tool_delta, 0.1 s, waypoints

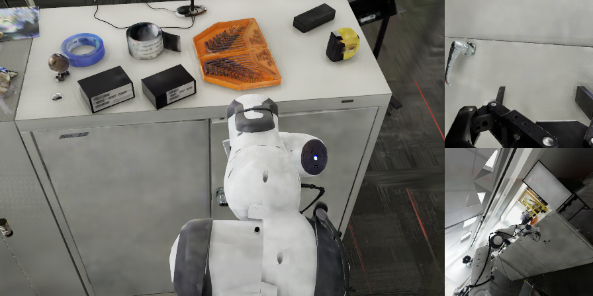R 48 958 854, -38 65 66, -30 -76 58, 88. Camera 855, 0 75 66, 100 0 0

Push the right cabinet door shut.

R489506503500498500501
